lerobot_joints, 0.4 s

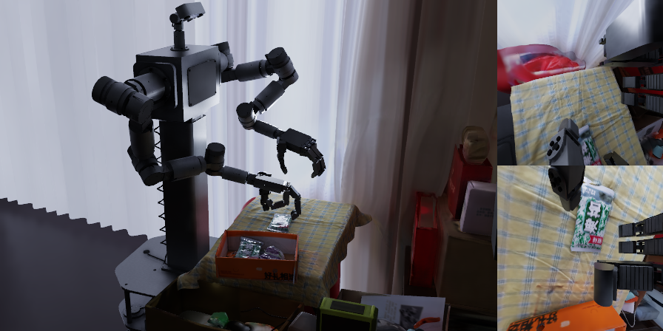R joints -111 121 -147 75 72 47 67, 386 -13 63, 1 3 -100, -95 33 0, 84, tips -59 -46 148, -84 -142 146, -61 -162 144, -6 -90 64. L joints -15 102 -151 119 -23 -103 61, 416 176 162, -11 -2 -99, 97 24 -11, 96, tips -59 61 142, -81 168 130, -59 194 128, -11 105 32. Camera 907 -1738 897, -32 88 -34, 94 35 0
{"right_j1.pos": -110.9, "right_j2.pos": 121.0, "right_j3.pos": -147.5, "right_j4.pos": 75.3, "right_j5.pos": 71.9, "right_j6.pos": 47.0, "right_j7.pos": 67.1, "right_grip.pos": 68, "right_thumb_x.pos": -59.3, "right_thumb_y.pos": -45.8, "right_thumb_z.pos": 147.5, "right_index_x.pos": -84.1, "right_index_y.pos": -141.7, "right_index_z.pos": 146.0, "right_middle_x.pos": -60.7, "right_middle_y.pos": -162.1, "right_middle_z.pos": 143.7, "right_ring_x.pos": -5.6, "right_ring_y.pos": -90.0, "right_ring_z.pos": 63.7, "left_j1.pos": -14.8, "left_j2.pos": 101.9, "left_j3.pos": -150.5, "left_j4.pos": 118.7, "left_j5.pos": -23.3, "left_j6.pos": -103.3, "left_j7.pos": 61.4, "left_grip.pos": 74, "left_thumb_x.pos": -58.8, "left_thumb_y.pos": 61.3, "left_thumb_z.pos": 141.8, "left_index_x.pos": -80.5, "left_index_y.pos": 168.2, "left_index_z.pos": 130.4, "left_middle_x.pos": -58.8, "left_middle_y.pos": 194.3, "left_middle_z.pos": 128.2, "left_ring_x.pos": -11.3, "left_ring_y.pos": 105.1, "left_ring_z.pos": 32.1}

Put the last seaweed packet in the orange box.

{"right_j1.pos": -108.5, "right_j2.pos": 120.2, "right_j3.pos": -145.9, "right_j4.pos": 70.4, "right_j5.pos": 70.0, "right_j6.pos": 46.8, "right_j7.pos": 72.6, "right_grip.pos": 70, "right_thumb_x.pos": -59.0, "right_thumb_y.pos": -46.5, "right_thumb_z.pos": 147.2, "right_index_x.pos": -83.6, "right_index_y.pos": -140.9, "right_index_z.pos": 145.9, "right_middle_x.pos": -60.2, "right_middle_y.pos": -161.3, "right_middle_z.pos": 143.6, "right_ring_x.pos": -5.6, "right_ring_y.pos": -90.0, "right_ring_z.pos": 63.9, "left_j1.pos": -14.8, "left_j2.pos": 102.0, "left_j3.pos": -150.5, "left_j4.pos": 118.7, "left_j5.pos": -23.4, "left_j6.pos": -103.3, "left_j7.pos": 61.4, "left_grip.pos": 76, "left_thumb_x.pos": -58.7, "left_thumb_y.pos": 61.8, "left_thumb_z.pos": 141.6, "left_index_x.pos": -80.5, "left_index_y.pos": 168.1, "left_index_z.pos": 130.4, "left_middle_x.pos": -58.8, "left_middle_y.pos": 194.2, "left_middle_z.pos": 128.2, "left_ring_x.pos": -11.3, "left_ring_y.pos": 105.1, "left_ring_z.pos": 32.2}
